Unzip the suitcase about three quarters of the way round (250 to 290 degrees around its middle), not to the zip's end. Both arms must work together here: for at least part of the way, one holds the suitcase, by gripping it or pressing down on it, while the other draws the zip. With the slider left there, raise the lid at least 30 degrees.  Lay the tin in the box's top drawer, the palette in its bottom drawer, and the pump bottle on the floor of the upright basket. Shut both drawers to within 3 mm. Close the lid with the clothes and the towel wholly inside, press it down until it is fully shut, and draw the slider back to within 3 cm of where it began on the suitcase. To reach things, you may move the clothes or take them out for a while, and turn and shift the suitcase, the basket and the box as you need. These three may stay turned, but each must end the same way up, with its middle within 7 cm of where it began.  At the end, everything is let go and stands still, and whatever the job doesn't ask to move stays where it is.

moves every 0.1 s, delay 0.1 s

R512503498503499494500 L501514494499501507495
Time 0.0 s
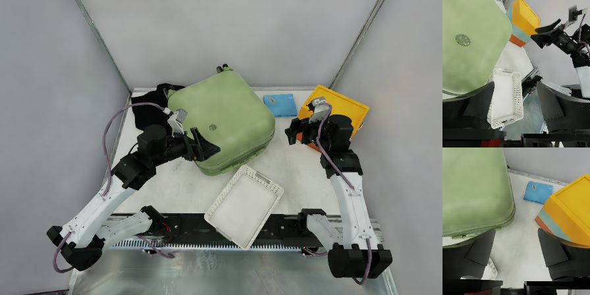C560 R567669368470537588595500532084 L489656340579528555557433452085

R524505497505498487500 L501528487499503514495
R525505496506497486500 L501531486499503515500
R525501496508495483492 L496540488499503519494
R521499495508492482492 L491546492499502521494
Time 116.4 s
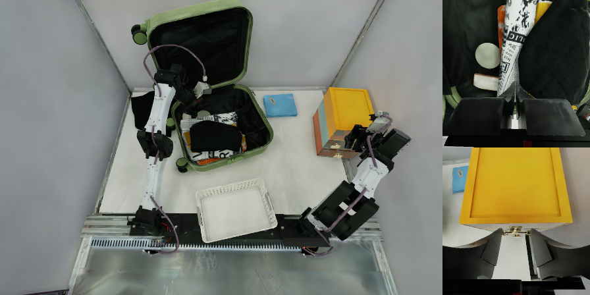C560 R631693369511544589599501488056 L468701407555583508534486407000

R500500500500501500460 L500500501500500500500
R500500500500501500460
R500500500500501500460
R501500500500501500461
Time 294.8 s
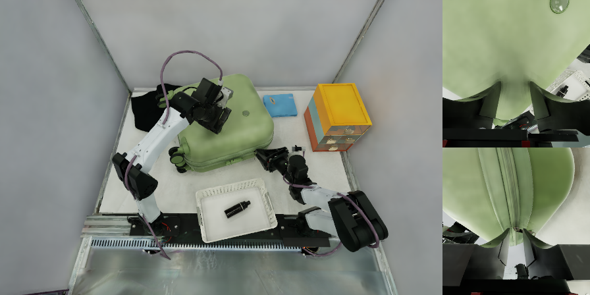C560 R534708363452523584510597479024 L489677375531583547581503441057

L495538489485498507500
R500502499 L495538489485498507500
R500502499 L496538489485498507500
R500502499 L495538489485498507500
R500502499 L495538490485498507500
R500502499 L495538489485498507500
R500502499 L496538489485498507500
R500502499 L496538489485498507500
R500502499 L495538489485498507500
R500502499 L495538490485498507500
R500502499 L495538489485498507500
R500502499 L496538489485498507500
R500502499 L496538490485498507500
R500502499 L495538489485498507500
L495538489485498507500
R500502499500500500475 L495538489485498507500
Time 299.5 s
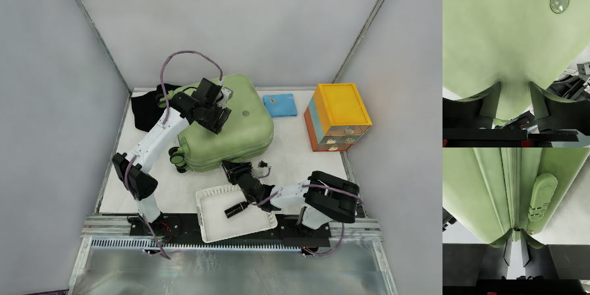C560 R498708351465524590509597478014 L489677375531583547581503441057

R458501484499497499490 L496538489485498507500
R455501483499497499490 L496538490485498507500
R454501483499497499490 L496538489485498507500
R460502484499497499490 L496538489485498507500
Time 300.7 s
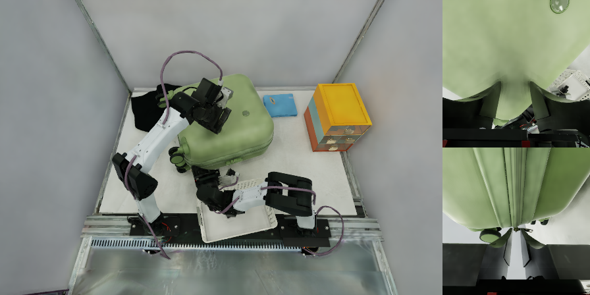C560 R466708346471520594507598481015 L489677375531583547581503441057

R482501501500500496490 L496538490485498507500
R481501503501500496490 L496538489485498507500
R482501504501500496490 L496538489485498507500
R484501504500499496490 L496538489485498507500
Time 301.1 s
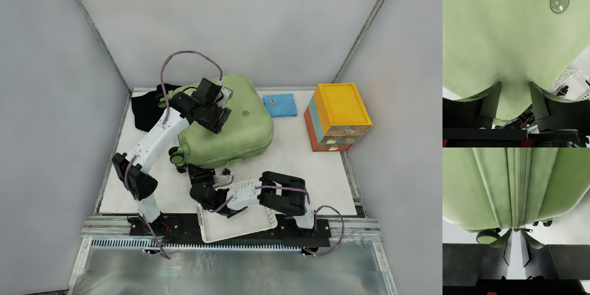C560 R463708348474519595507598482015 L489677375531583547581503441057

R485501503500499495490 L496538489485498507500
R486502504500499495490 L496538490485498507500
R486502504500499495490 L496538489485498507500
R487502503500499495490 L496538489485498507500
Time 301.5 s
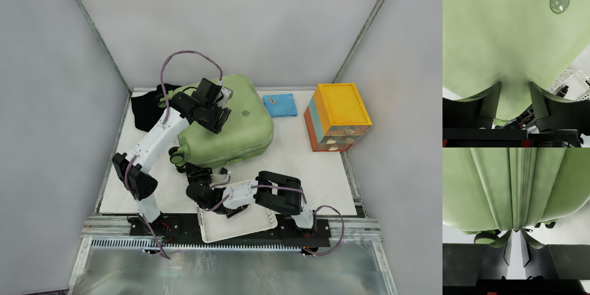C560 R460708350476519595507598482015 L489677375531583547581503441057

R489502501500498495490 L496538489485498507500
R491502499500497495490 L496538489485498507500
R492502498500497495490 L496538489485498507500
R492502498500497495490 L496538489485498507500
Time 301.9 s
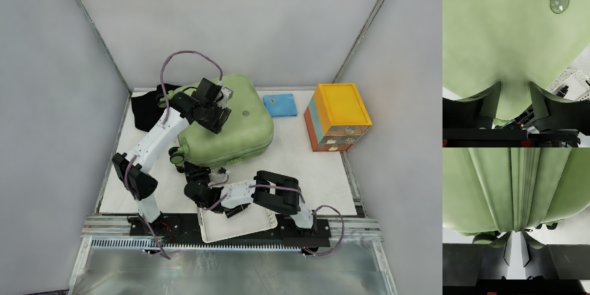C560 R459708351477519596507598483015 L489677375531583547581503441057

R492502498500497495490 L496538489485498507500
R493502498500497496490 L496538489485498507500
R494502497500497496490 L496538490485498507500
R495502496499497497490 L496538489485498507500
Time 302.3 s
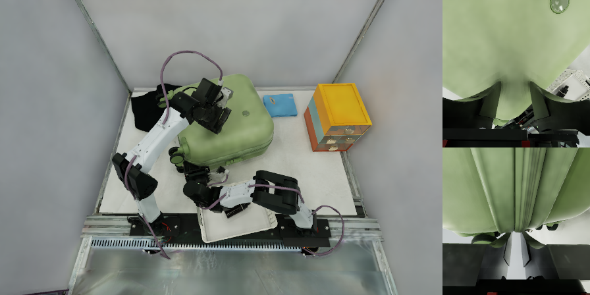C560 R459708352478519596509598483015 L489677375531583547581503441057

R496502496499497498490 L496538489485498507500
R496502496 L496538489485498507500
R497502496 L496538489485498507500
R497502496 L496538489485498507500
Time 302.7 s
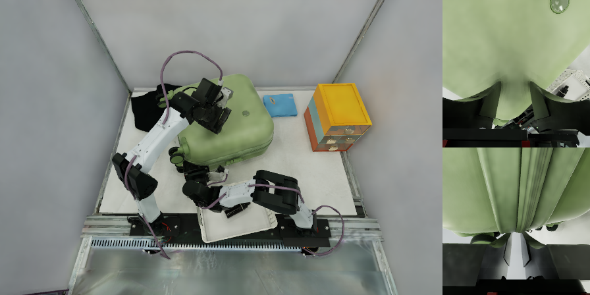C560 R458708352478519596511598483015 L489677375531583547581503441057

R497501496499498500490 L497528492489498505500
R498501497 L498518495493499504500
R499500498500499501490 L500509498496499502500
R500500499500500501490 L501500500500500500500
R500500499500500501515 L499485499500499499500
R500500499500500501515 L496472497499498499500
R500500499500500501514 L497468498
R505500501500503502500 L497468510502494489495
R508500502500505502500 L491478518502490482495
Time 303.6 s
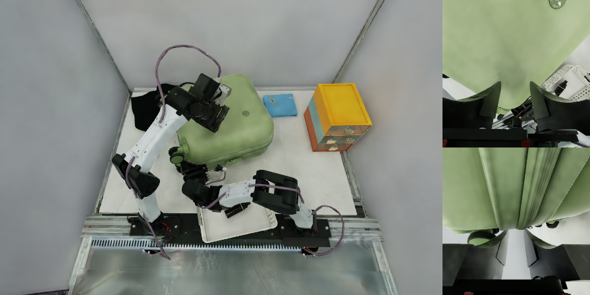C560 R456708351474520594514598483028 L487671373528584546581504442057

R515495490500505503500 L481487518501487477492
R522490477500505503500 L478484515504486473495
R524488473500505503500 L490476512508490472500
R536481477501505503500 L496470514511491471495
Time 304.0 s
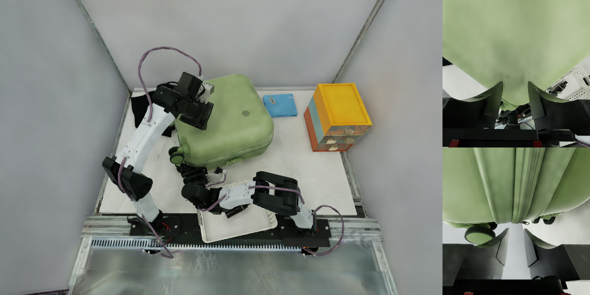C560 R456709346473521594515597482028 L474674374527585544589495454049

R546475486501506505500 L499471518512492471495
R553477492501506504500 L497478518510492473500
R554474494501503500500 L488478519510490471495
R551472494501500496500 L484475520511489469495
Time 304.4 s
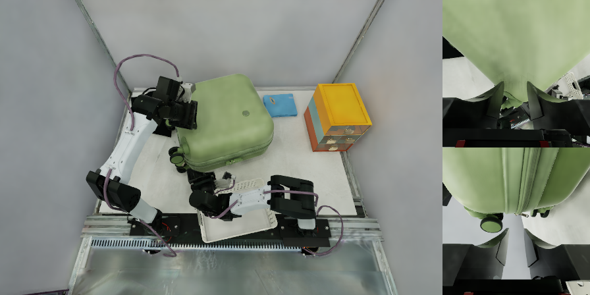C560 R467703339471521593514597482028 L465674374536579550592480466044

R548473497501496489500 L478473520512488467492
R542476500501491483500 L477471521513488466495
R539482504501488477500 L477470522514489466492
R539488507501487473500 L477469523514490467495
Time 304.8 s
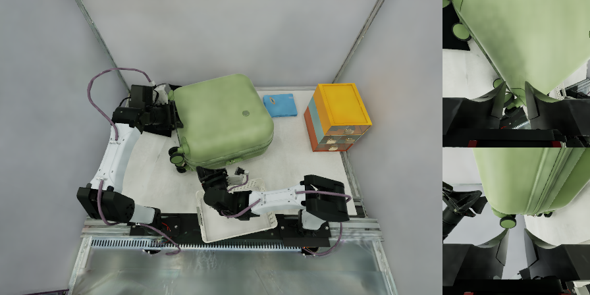C560 R476692337466522591521597484028 L453675375541571558591462482036

R539492509501487471500 L479471522514491468492
R538493507501486470500 L481474519515491469495
R537492506500485470500 L488481514512494469495
R535487506500484471500 L492485511511497468500
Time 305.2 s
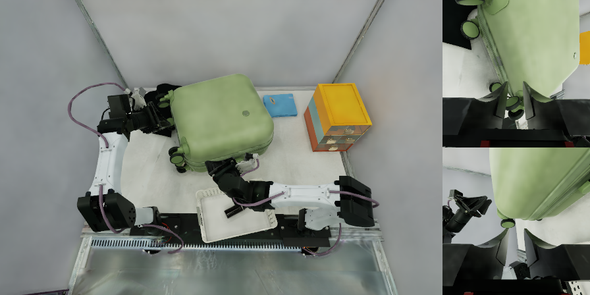C560 R487685340460531586548587490028 L440677377546558568579438499028

R532481506500484473500 L497491510510500468500
R532481506501484474500 L501498508508502468500
R529485508500483473500 L504503505507504468500
R528488511500483473500 L505503504508504469500
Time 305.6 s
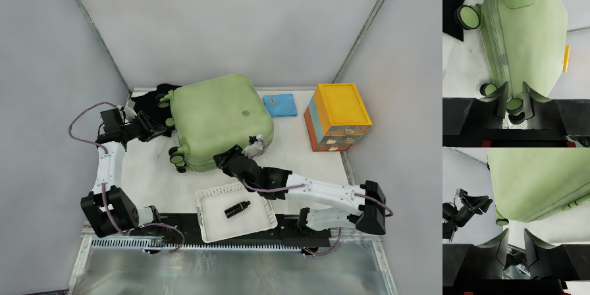C560 R495677343455541580567574500028 L437686376555547569558419509027

R524490515501482474500 L504505504508504469500
R521493517501481475500 L503508504507504470500
R517499521502480476508 L503510500507504470500
R515502524502480476508 L504509496507504470500
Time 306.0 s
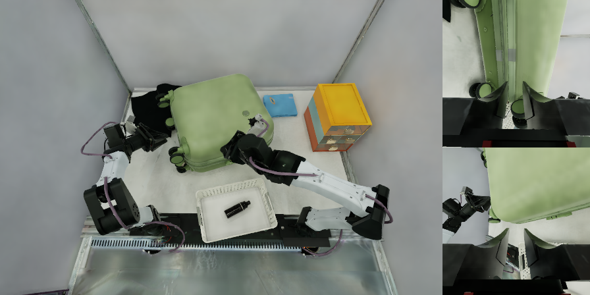C560 R501672348454549574580559511029 L437696374563536569536408515027

R514502525502480478510 L508507488509506475500
R513499525502480480505 L512504484511509480500
R510498519502484485500 L511493487513509488500
R511497520503484486505 L514489481514512493500
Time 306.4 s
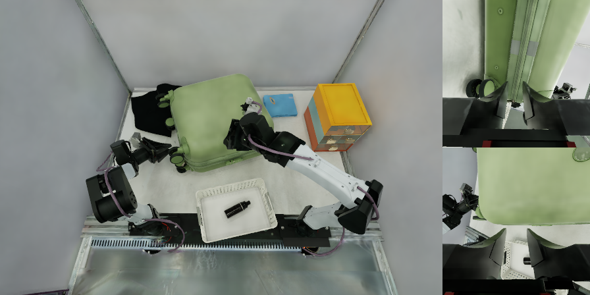C560 R504672357453559565587541526040 L440708369569524569512403522027

R511497521503484485505 L517488475515513497500
R511496521503488488500 L516489475513513498500
R512496523503487487505 L520488470512514498504
R513497522503486485505 L523485468513515499500
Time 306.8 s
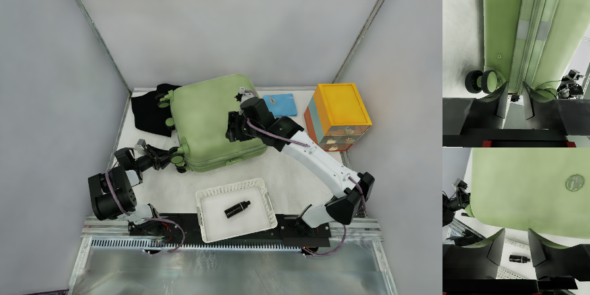C560 R506671363452565559587528539045 L444711362573519565508402520027

R512495520503488488500 L520485471513514500500
R513496524503487486505 L522486468511515499500
R516498524502486484500 L524487467510516499500
R512496531503484482507 L521489472508515498500
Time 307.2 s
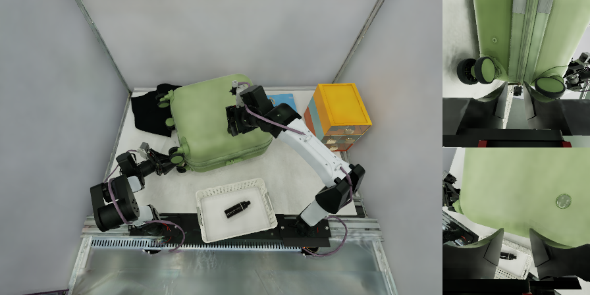C560 R509670370453570554584516552052 L449710354577516561510401514030

R510499532503485482500 L515489481507512497500
R508503523501487485500 L507490491506509497500
R507509515500492490500 L504490494505507497500
R507511510499496494500 L504489495506507498500
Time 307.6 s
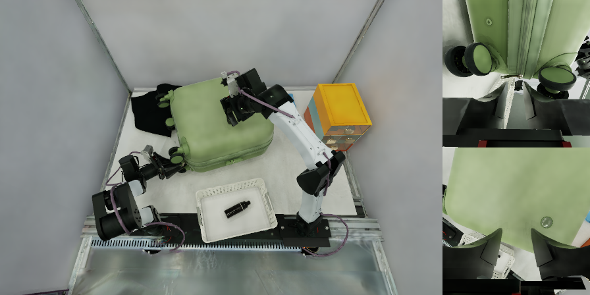C560 R509669380456575549576502565057 L452710350581515557510401512030

R506509510 L504489496506507498500
R504505511 L503490496506507498500
R505504509 L502491498505505498500
R506503506501503502500 L501492500504503499500
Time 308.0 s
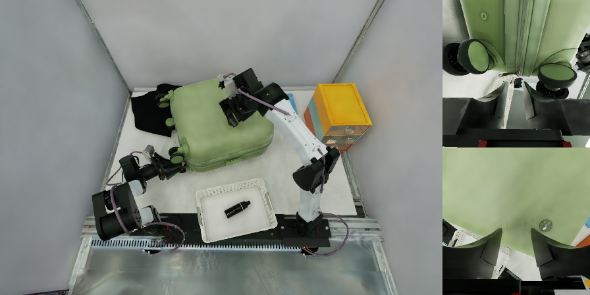C560 R509673381458579546573499568057 L453709348583513554509401510030

R506504504502503502500 L499494503504502500500
R507506503502503502500 L499495503
R507501503503503503500 L499497504
R506495503504504504500 L499499502
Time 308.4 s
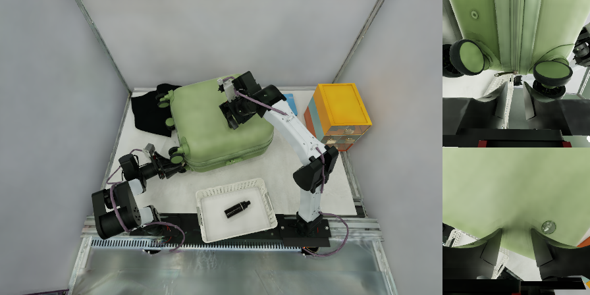C560 R510677380460580544573500568057 L453707348585510552508401505030

R506495504504504504500
R505495504503504504500
R506495505503504503500
R505495505502504503500
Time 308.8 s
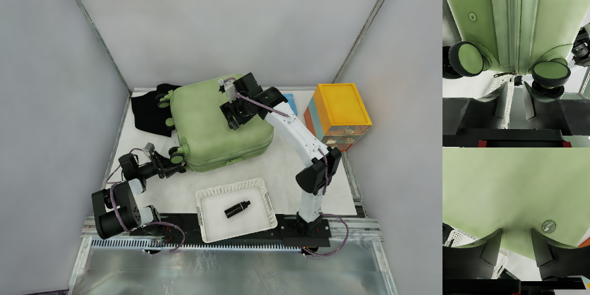C560 R510677380459579545573499568057 L453707348585510552509400505030

R506495505502504503500
R506495505502504503500
R505495504502504503500
R503495502502503502500
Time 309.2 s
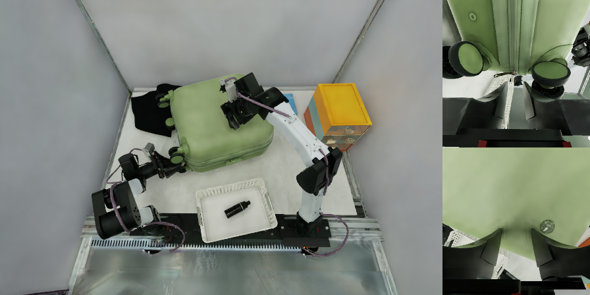C560 R511677381459579546574499567057 L453707348585510552509400505030

R501495501
R499495501
R500496501
hold
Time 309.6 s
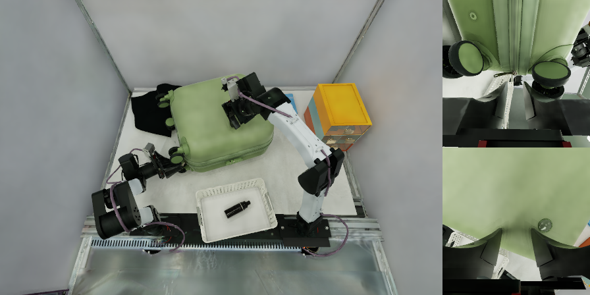C560 R511676381458577547575500566057 L453707348585510552508401506030

hold
hold
R500504499 L500498502
R501509499499500499500 L501495503
R504518495496500497500 L501496505
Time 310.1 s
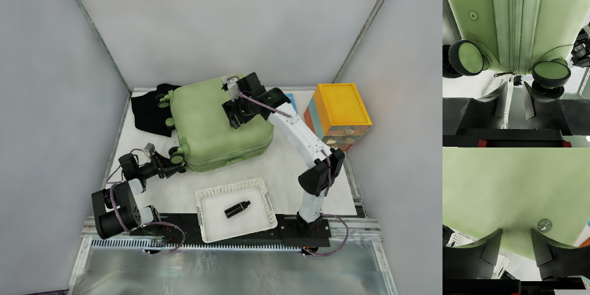C560 R511676381458577548575500566057 L453707348585510552508401506030

R505525493492500494500 L502497505
R505524493492500494500 L502499504
R507531490489500492500 L502499504
R509536487487500490500 L501500504502499502500
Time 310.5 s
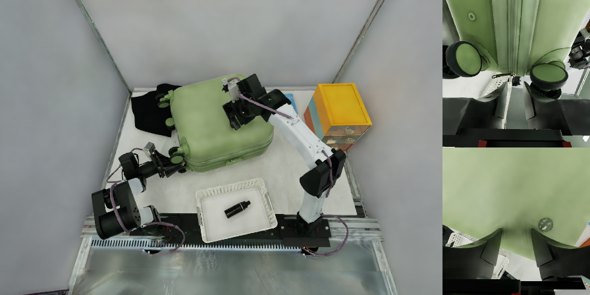C560 R511677381458577548575500566057 L454706349585510552507401508030

R511541485485500489500 L501500504502499502500
R512544484484500488500 L501501504502499502500
R514547482483500487500 L501500504503500502500
R513547482483500487500 L502501505503500502500
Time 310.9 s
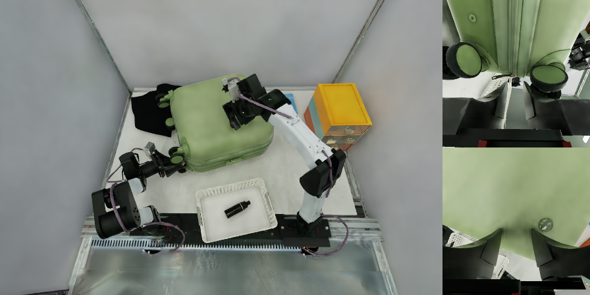C560 R511677381458577548575500566057 L454706350585511552507401509030

R513547482483500487500 L502501506503500502500
R513547482483500487500 L502501506503500502500
R514547483483500487500 L502500507503499502500
R513547482483500487500 L501500507504499502500
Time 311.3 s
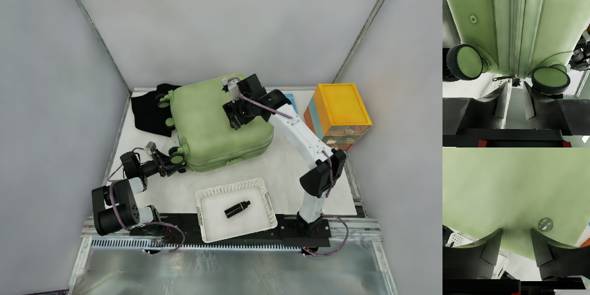C560 R511677381458577548575500566057 L454706350585511552507401509030

R513546482483500487500 L502500507504499502500
R513547482483500487500 L501502507504499501500
R514547483483500487500 L502503507503499501500
R513547482483500487500 L501503505503499501500
